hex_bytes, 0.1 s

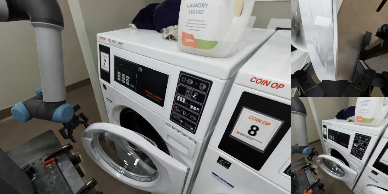R -353 586 502, 45 87 -21, -42 0 -91, 85. Camera 151, -2 57 82, 100 3 0

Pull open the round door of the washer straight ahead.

7FA7D8753800800800005
